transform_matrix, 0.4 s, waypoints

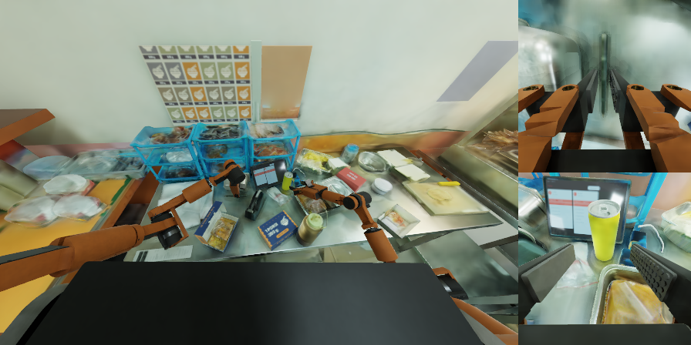R 581 -214 111, 71 41 -57, 50 -87 0, 71. L 571 126 27, 21 1 -98, -98 -4 -21, 17. Base. Camera 56 -1 771, 69 0 -73, 0 -100 1
right matrix: 0.496 0.496 0.712 0.581 0.283 -0.868 0.408 -0.214 0.821 -0.001 -0.571 0.111; gripper: 0.071
left matrix: 0.042 -0.977 0.209 0.571 -0.999 -0.041 0.008 0.126 0.001 -0.209 -0.978 0.027; gripper: 0.017
base: 0.000 0.000 0.000

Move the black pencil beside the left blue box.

right matrix: 0.495 0.497 0.713 0.581 0.282 -0.868 0.409 -0.214 0.822 -0.001 -0.570 0.111; gripper: 0.073
left matrix: 0.043 -0.976 0.212 0.572 -0.999 -0.042 0.007 0.127 0.002 -0.212 -0.977 0.023; gripper: 0.018
